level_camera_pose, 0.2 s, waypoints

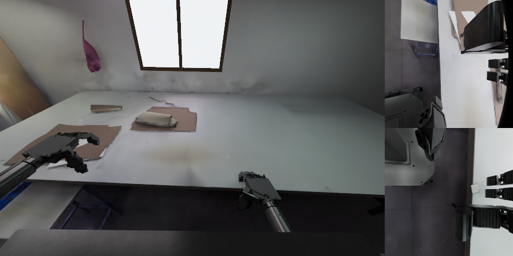R 264 625 274, -17 98 -3, -56 -13 -82, 121, tips -60 -29 152, -103 -169 146, -76 -186 143, -6 -90 64. L -472 446 355, 17 99 2, -40 5 92, 123, tips -61 49 146, -92 188 127, -70 213 122, -11 105 33. Base. Camera 664, 1 61 79, 100 -1 0
R566656318483598497444487418121t500500500i500500500m500500500r500500500 L382612339517599502460505592123t500500500i500500500m500500500r500500500 B500500500

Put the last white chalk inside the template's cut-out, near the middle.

R567654322479598506452495413105t500492498i510514501m507511501 L382612339517599502460505591124t500501500i500501500r500500501
